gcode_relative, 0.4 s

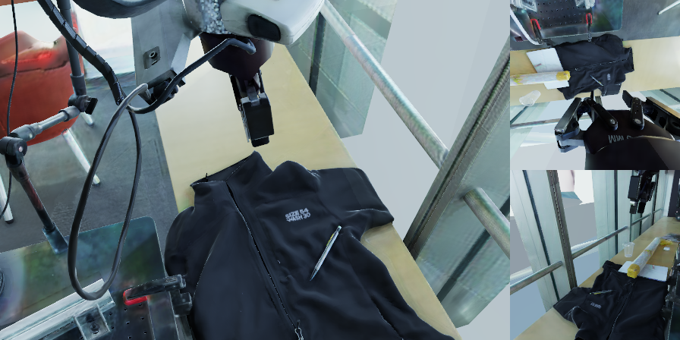R 490 163 447, 15 7 -99, 5 100 8, 69. Camera 378 -240 836, 18 63 -76, 96 -27 0

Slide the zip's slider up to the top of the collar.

G91 G1 X6.9 Y-21.9 Z-44.1 A0.6 B1.1 C-10.2 S60.8
